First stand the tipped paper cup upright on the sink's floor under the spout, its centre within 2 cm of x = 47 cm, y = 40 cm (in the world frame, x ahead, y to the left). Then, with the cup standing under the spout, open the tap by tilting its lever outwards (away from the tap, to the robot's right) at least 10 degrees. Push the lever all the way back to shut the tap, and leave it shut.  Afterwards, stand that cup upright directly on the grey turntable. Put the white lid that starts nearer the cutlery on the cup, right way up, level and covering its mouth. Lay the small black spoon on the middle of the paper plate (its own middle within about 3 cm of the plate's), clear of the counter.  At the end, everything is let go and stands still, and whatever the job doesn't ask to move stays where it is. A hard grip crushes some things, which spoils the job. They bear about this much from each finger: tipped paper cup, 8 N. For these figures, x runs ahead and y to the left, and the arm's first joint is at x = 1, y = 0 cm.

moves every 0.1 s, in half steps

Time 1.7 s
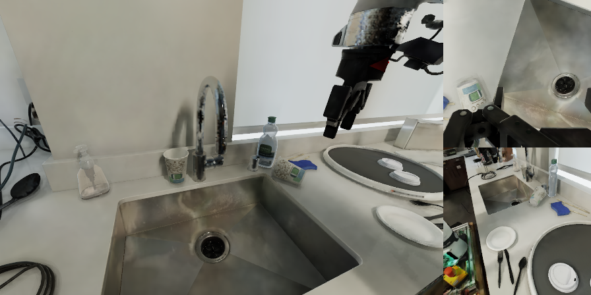C523 R565536346501600506423505437088e645460254

R503510522498498494483
R505522544498496488483
R508532570495492482487
R507538594495490478500
R505538606493488476500
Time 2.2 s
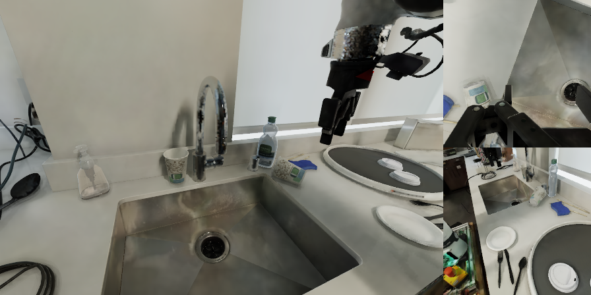C523 R566541352509599505425510435072e640459261

R503538610493488476500
R503538610493488476500
R505536608491488474500
R504524584493490480500
R504522584493490480500
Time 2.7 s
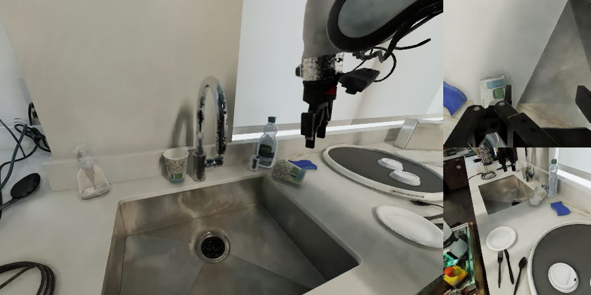C523 R567550369522598503431517430072e630458279

R506522586493490478500
R509524594493488476500
R506520578493490480500
R504528580491490480500
R504532584491490480500
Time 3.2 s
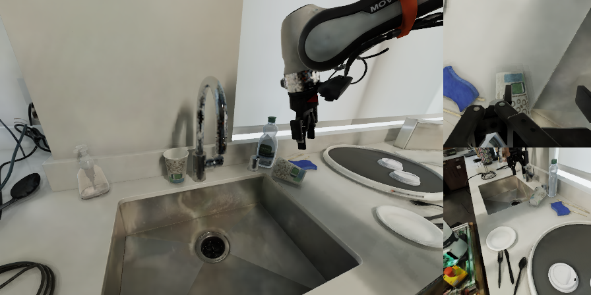C523 R569556381533594502437523426072e623461293

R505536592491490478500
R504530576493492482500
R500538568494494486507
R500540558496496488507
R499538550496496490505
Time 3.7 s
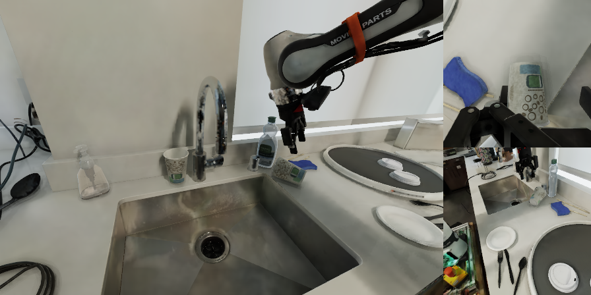C523 R569564391540592501441526423079e617466305

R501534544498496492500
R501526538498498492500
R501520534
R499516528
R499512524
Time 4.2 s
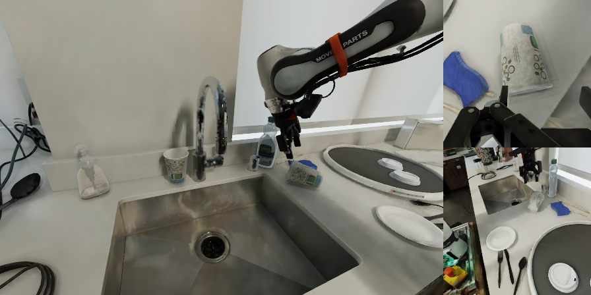C523 R568571396543590499443526422079e614471311

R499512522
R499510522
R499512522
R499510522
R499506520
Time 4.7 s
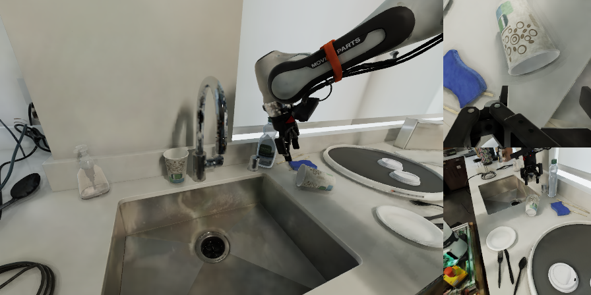C523 R568574397544590498443526422079e613472313

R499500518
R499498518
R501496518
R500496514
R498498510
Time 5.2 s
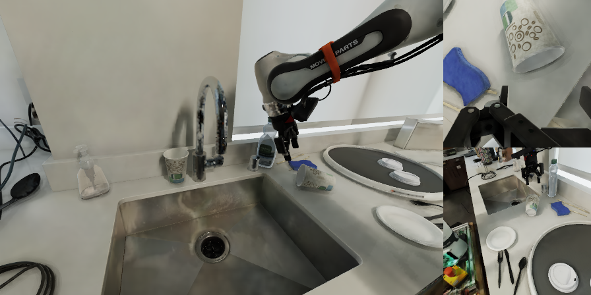C523 R568574399544590500443527422079e613473314

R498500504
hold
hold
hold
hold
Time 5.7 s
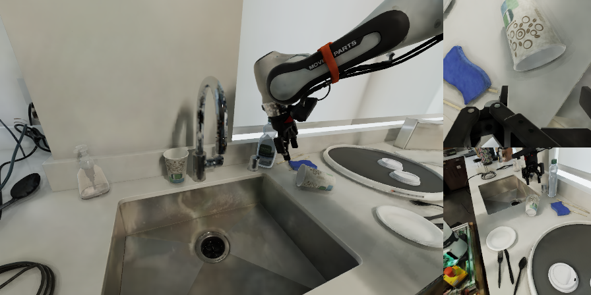C523 R568574400544590500444527422079e613473314

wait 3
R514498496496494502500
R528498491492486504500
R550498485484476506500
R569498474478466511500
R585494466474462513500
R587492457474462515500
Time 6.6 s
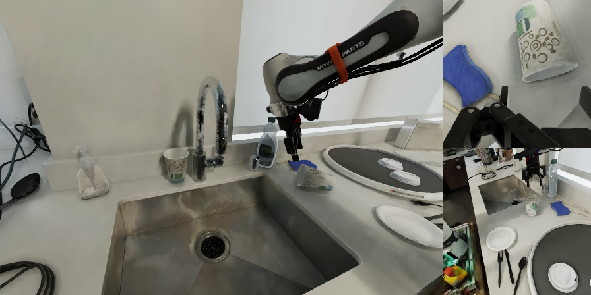C523 R576575400543590498456519413079e616471313

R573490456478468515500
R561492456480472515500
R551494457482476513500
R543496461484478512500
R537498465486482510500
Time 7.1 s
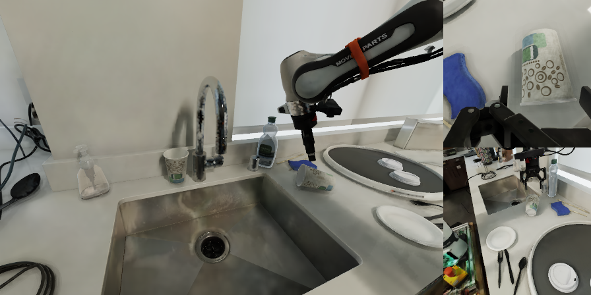C523 R586574397539592495469508405079e621467308

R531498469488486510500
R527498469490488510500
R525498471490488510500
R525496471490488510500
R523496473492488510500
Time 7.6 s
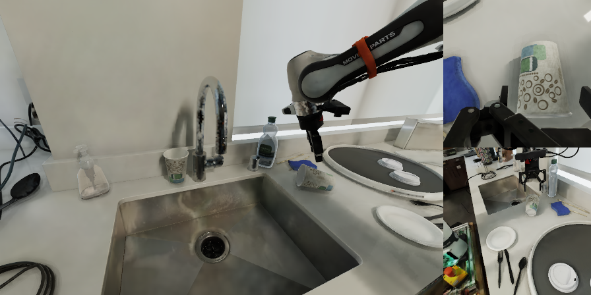C523 R590574396538592493474504403079e623466306

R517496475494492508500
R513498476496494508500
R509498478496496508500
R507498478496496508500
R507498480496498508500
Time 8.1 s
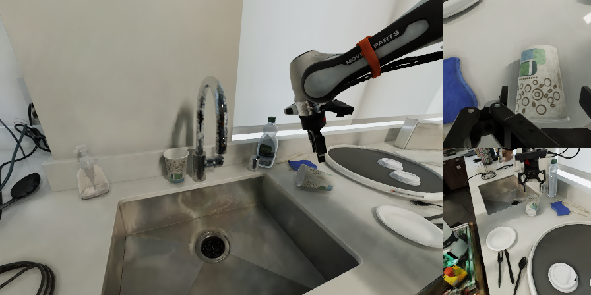C523 R591574395538592493477502403079e623465305

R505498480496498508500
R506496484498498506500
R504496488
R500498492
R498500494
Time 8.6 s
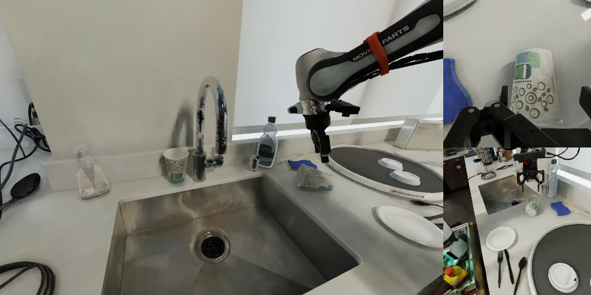C523 R592573393535593492478500402079e625464302

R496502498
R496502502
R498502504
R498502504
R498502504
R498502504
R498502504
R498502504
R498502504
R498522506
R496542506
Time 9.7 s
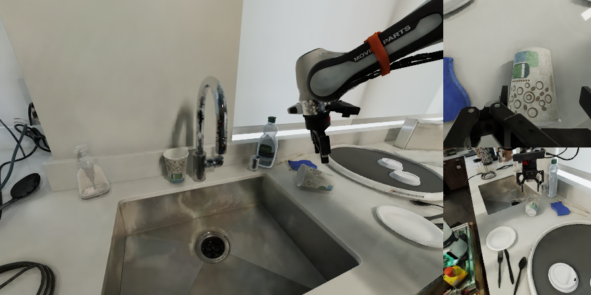C523 R592573392535594493478500402079e625464302

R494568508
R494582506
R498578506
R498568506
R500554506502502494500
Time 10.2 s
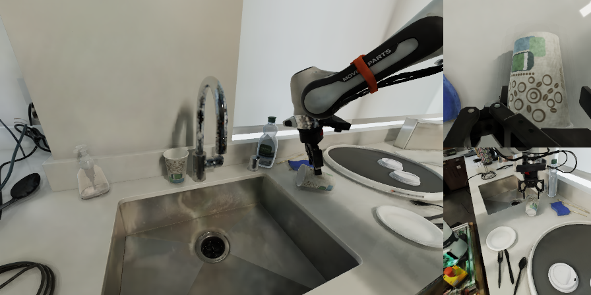C523 R590586393533594491478498402079e623467308

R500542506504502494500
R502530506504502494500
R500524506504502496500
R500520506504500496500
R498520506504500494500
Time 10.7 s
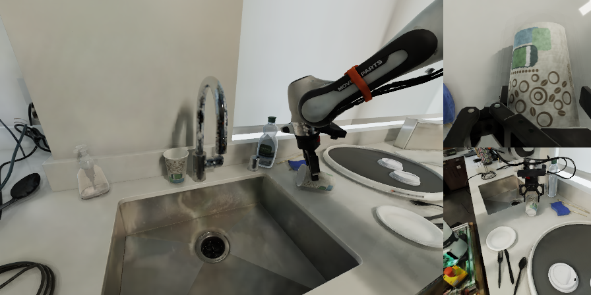C523 R589592393533594490477498403079e622469311

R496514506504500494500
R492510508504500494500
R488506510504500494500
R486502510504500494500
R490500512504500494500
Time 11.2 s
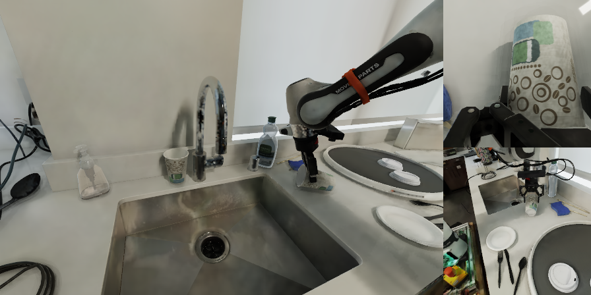C523 R588594393532594490477498403079e621469312

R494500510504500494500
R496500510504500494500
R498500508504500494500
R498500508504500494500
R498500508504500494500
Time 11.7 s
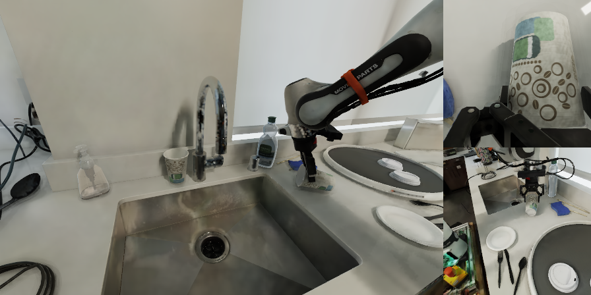C523 R587594394533594491478499403079e621469313

R500500506
R504500502
R506500500
R506500500
R506500498
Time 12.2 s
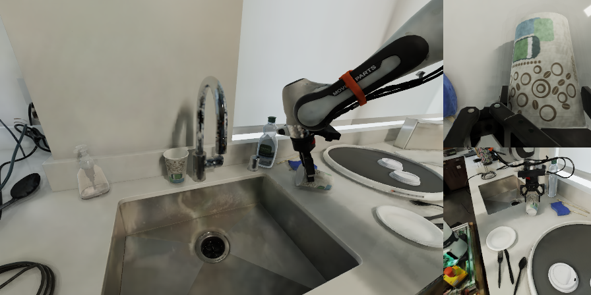C523 R586594394535593493478501403079e620470313

R504500498
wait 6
R500500500
R498502500
hold
R496504500
R496506500
R494508502
R496508502
R496508502
R496508502
R496508502
R496508502
R496508502
R496508502
R498506502
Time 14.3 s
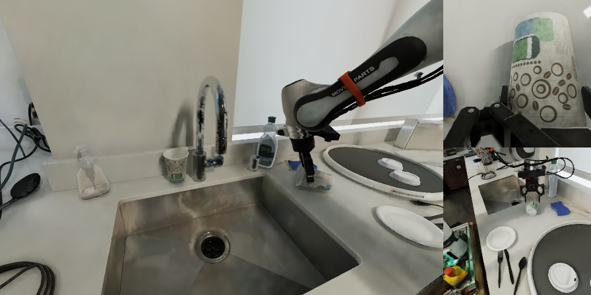C523 R586594394535593492478500403079e620470314

R498506500
R498504500
R498504500
R498504500
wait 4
R498494500
R496486500
R496468500
R496452500
R508422496
R520396491
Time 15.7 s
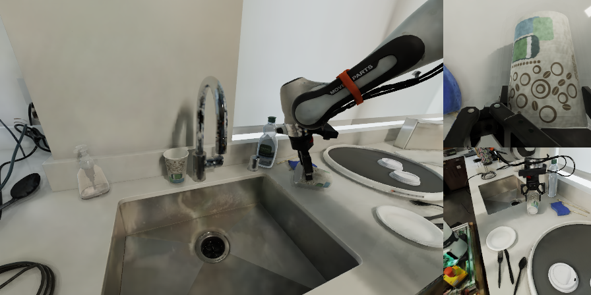C523 R586592396536593493477501403079e620470313

R530390483
R537392479
R533418477
R527444477494498504500
R521466477494498504500
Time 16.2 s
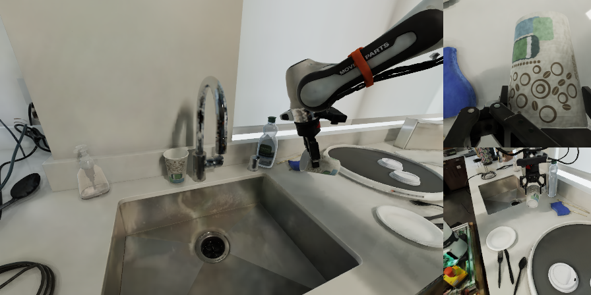C523 R588580396536593494477503403079e622467308

R517478477494498504500
R517480477494498504500
R515480478494498504500
R515478482
R512482486
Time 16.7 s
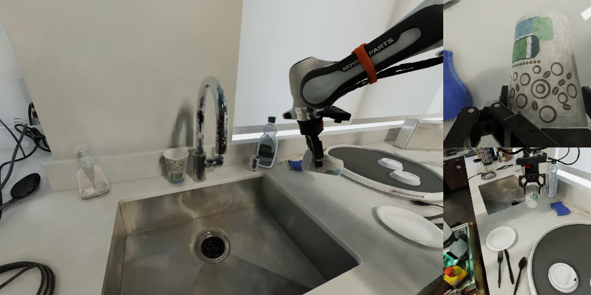C523 R590578394535593492477500403079e623466306

R506488490
R502496494
hold
R496504500
R496504504
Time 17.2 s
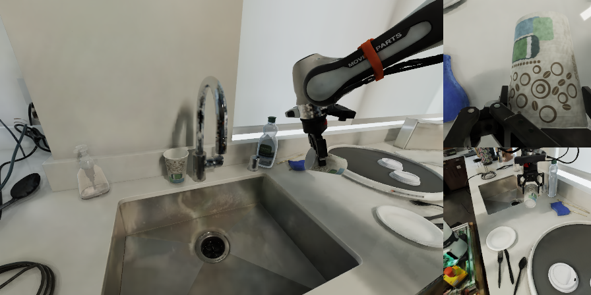C523 R591577393535593492478500402079e624465304

R494504504
R494502504
R494502504
R496502504
R496502506
R496502506
R496502506
R484498496500498508500
R470492485498496516500
R449482469497490528500
R439470456495484536500
R459470459497486530500
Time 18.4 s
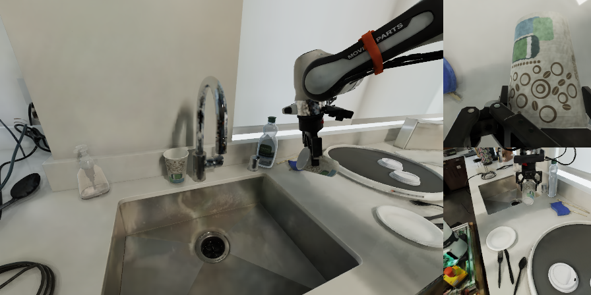C523 R582575390522597490482494402079e624464302

R461466451499484532500
R456466445499484536500
R465474449499486530500
R460472445499484532500
R452472441499484536500
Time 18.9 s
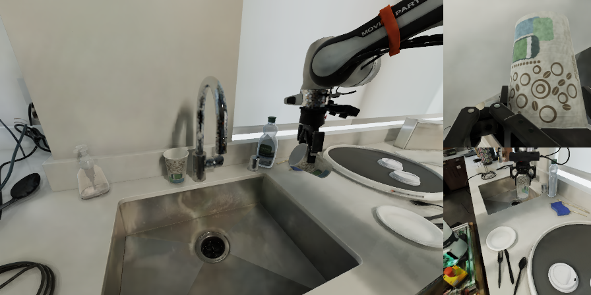C523 R571570382503599487493487401079e627461294

R463478451499486532500
R457480449499484534500
R450482445499484538500
R459488453499486530500
R453490449499484534500
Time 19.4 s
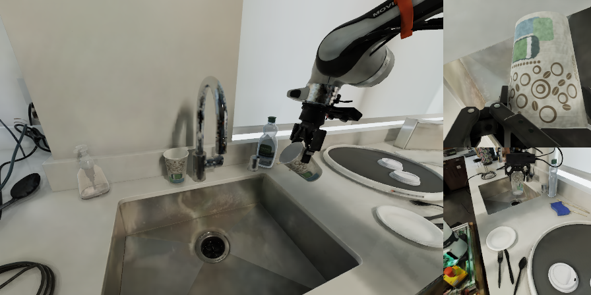C523 R561567375483597483503483401079e628460289

R442492446499484538500
R453494455501486530500
R451498453501486532500
R443500452499484536500
R455500459501488532500
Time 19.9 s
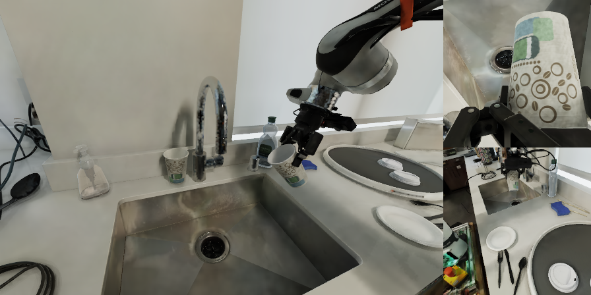C523 R548566367462590477518482403079e628459287

R451506459501486534500
R445510458499484536500
R453510463499488530500
R447520466499486532500
R439526466499486536500
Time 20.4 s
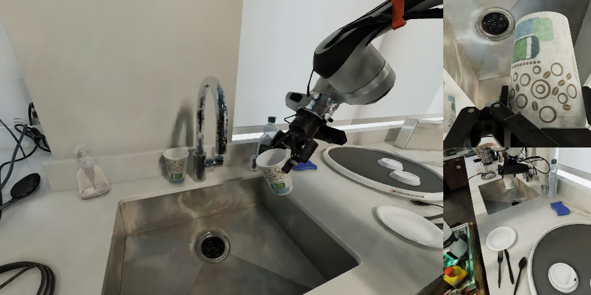C523 R537567359446579471529485406079e627460288

R447526472499488530500
R443536472497486530500
R437540470497486532500
R437540470497486532500
R435550470497486530500
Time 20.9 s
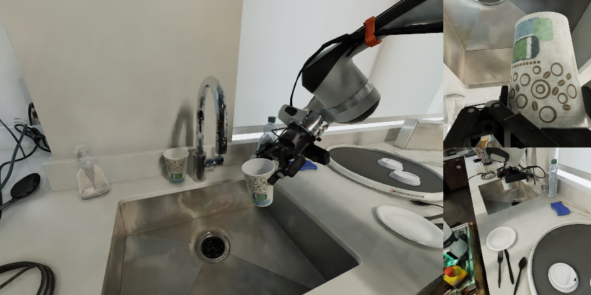C523 R526572353433565464539490409079e624462295

R435558470497486526500
R429562470497486526500
R441550480499490520500
R446558486498492516500
R450568489500494514500
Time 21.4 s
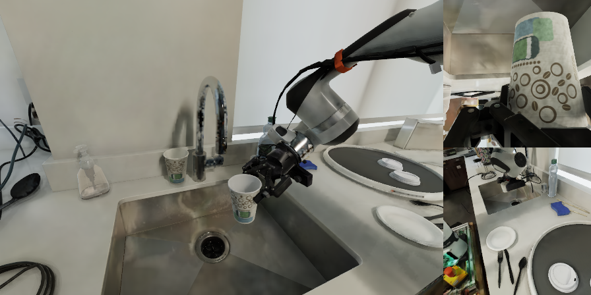C523 R516582348427555458546493411079e618467305

R448580488500494512500
R458570491502496508500
R460578491
R460582495
R458590493
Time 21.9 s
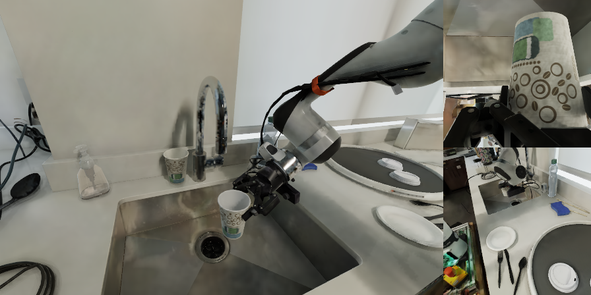C523 R510593345426551457547495412079e613472313

R464576495
R464582495
R464588495
R462596493
R468580495
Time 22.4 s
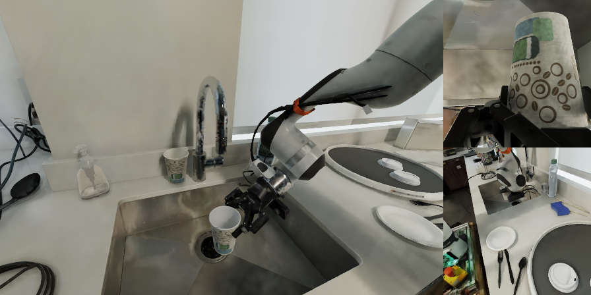C523 R505607343426551457547495412079e606480321

R470578495
R474570499
R476566499
R480556499
R486550500
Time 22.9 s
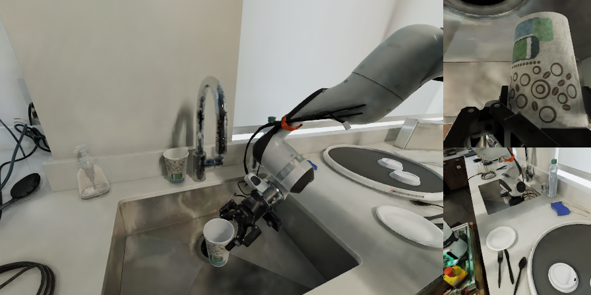C523 R501619342426551457547495412079e602489327

R490544500
R492540502
R494536502
R498532502
R504530502
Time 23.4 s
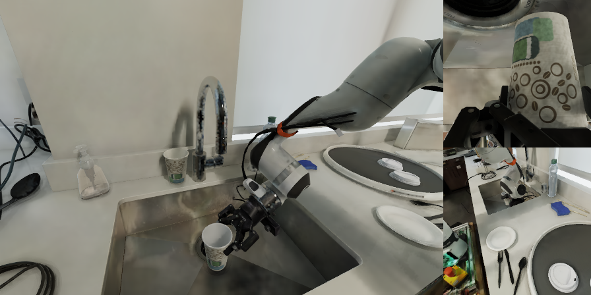C523 R500624342425551457547495412079e600493329

R508528502
R510526504
R508522504
R506518506
R506514506
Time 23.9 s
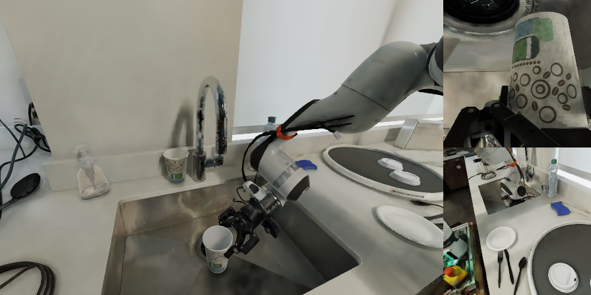C523 R501626342426551457548495412079e600494330

R506512506
R506512506
R506512506
R504512504
R502510500
R500506498
R498504498
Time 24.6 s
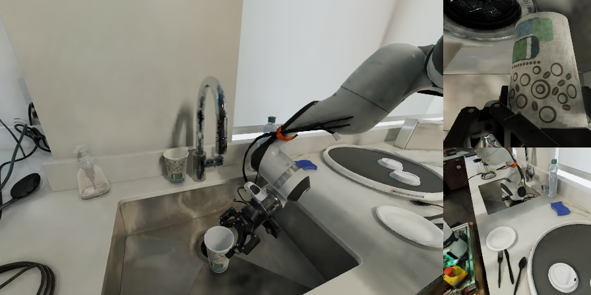C523 R502627343426552457548496412079e600494330

hold
hold
hold
hold
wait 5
R500498498498500500509
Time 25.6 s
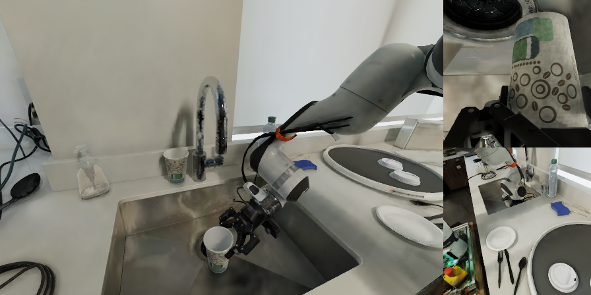C523 R502627343426552457548496412079e599494330

R500498498498500500509
R500498498498500500507
hold
hold
hold
hold
